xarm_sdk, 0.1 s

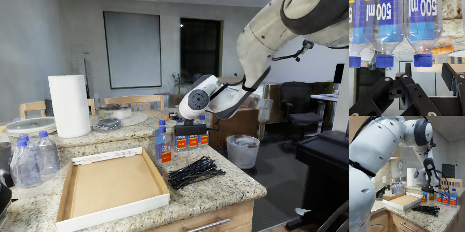R 825 -4 186, 87 -26 -43, 29 96 1, 47. Camera 10 431 438, 87 -43 -25, -44 -90 -1
arm.set_servo_cartesian([824.6, -4.2, 186.4, 178.9, 64.6, 162.1])
arm.set_gripper_position(453)

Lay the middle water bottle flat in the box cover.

arm.set_servo_cartesian([846.3, -8.4, 177.3, 179.9, 63.7, 163.6])
arm.set_gripper_position(455)
